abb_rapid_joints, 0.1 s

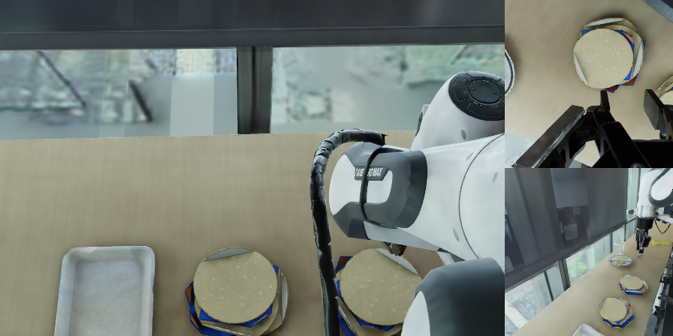R joints 5 8 -8 -142 8 154 -45, 491 -24 238, 5 4 -100, -56 83 1, 39. Camera -10 190 1211, 53 0 -85, -1 -100 0
MoveAbsJ [4.5,8.1,-7.5,-141.6,8.4,153.7,-44.8], vmax, fine, tool0;
g_MoveTo 39.3;

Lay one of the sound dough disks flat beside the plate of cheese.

MoveAbsJ [3.2,18.8,-6.2,-134.9,10.4,156.7,-54.5], vmax, fine, tool0;
g_MoveTo 39.6;
